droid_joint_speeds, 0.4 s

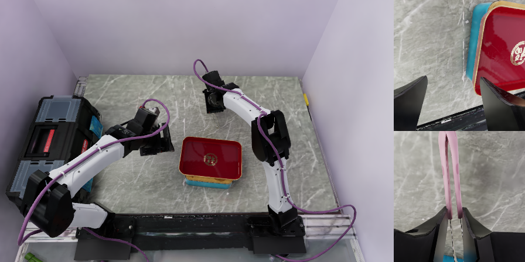R joints 26 128 106 -38 10 15, 480 -90 76, 51 7 -85, 15 -99 1, 18. L joints -32 77 55 -35 4 -37, 255 108 140, 44 -35 -83, -2 -92 38, 70. Camera -172 13 979, 52 -3 -86, -1 -100 3

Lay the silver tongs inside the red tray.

[0.06, -0.33, -0.30, 0.01, -0.34, -0.58, 1.00, 0.00, 0.00, 0.00, 0.00, 0.00, 0.00, 0.21]
